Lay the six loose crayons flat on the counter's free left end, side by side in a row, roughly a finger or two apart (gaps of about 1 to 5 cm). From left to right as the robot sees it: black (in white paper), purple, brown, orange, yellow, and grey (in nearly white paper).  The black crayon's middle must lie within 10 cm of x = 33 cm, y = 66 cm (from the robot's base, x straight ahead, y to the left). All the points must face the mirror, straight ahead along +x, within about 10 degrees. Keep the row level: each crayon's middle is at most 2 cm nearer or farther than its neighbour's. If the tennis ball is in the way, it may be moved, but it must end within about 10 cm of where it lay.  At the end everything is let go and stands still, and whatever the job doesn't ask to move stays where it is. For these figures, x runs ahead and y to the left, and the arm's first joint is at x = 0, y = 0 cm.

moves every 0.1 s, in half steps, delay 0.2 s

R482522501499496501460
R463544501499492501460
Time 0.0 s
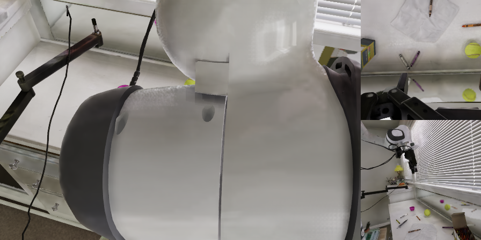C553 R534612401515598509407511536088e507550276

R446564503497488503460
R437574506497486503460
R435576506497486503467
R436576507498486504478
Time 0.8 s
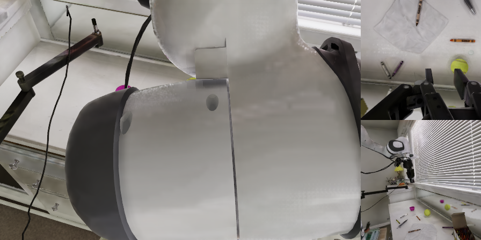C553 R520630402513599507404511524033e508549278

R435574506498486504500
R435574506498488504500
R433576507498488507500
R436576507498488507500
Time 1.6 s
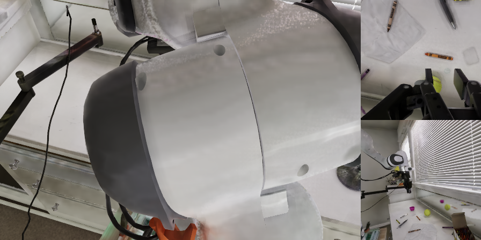C553 R502652402509599505401509509033e510547286

R433576507498490507500
R433576507498490507500
R433576507497490506500
R433576507498488504500
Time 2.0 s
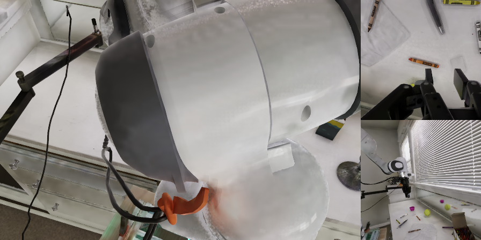C553 R493663403507600504400507501033e511546295

R435576508498488504500
R436576510498488504500
R436576510498488504500
R434576511498488504500
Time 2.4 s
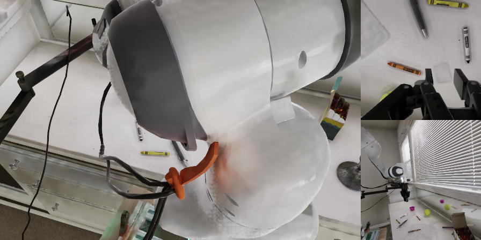C553 R484674402504600502400505494033e512546305

R433576513498488504500
R430574515498488504500
R447552516498492504500
R451550518498492504500
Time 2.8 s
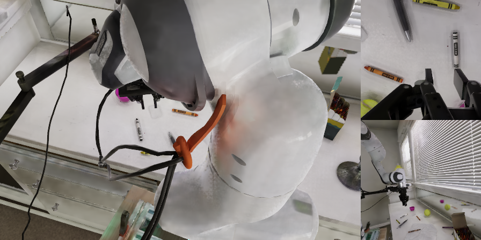C553 R476686402503600502401503487033e512547316

R458544519500492503500
R460544518500494503500
R467532517
R474530516500498503500
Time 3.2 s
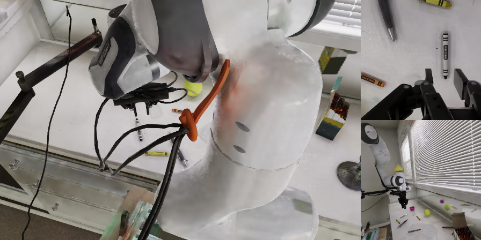C553 R470694402502600501402502481033e514550326

R482526516501498501500
R488526516501498501500
R489524515
R491522517501498501500
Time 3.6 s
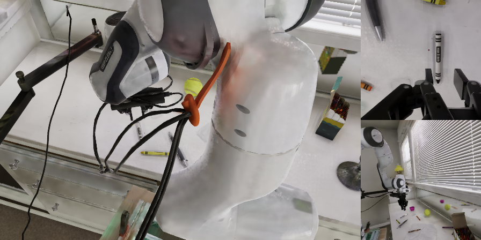C553 R466698402501600500402500479033e514552332

R491520517
R491518517503498500500
R491518517
R492512515
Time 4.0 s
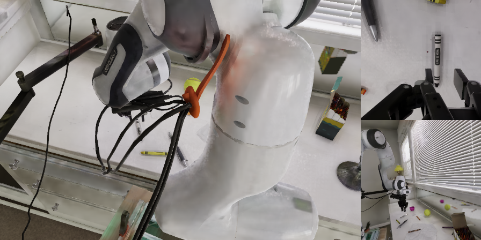C553 R466702402500600499403500477033e514554336

R492506515
R495502515
R495500515
R498498515
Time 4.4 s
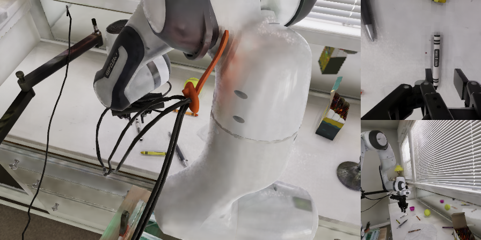C553 R465704402500600499403500476033e514555338

R498498515
R498500513
R497500508
R498502504
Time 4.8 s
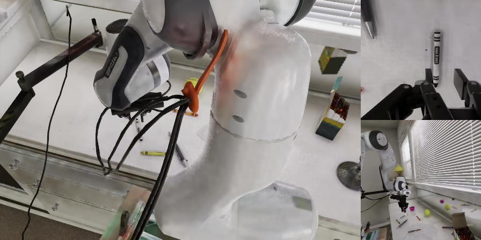C553 R465704403500600500403500477033e514555338

hold
hold
hold
hold
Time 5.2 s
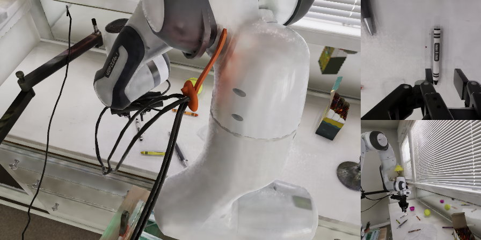C553 R464704404500600500403500477033e514556339

hold
R505516490
R511534479500498500500
R509546478
R508552479
R505544485
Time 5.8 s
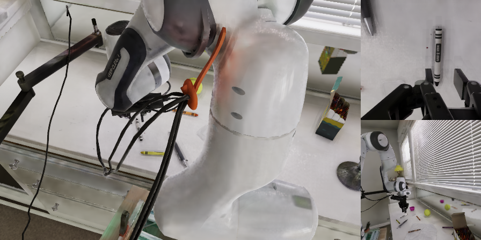C553 R465706404500600501403501476033e514557340

R502534490
R502520493
R499510496
hold
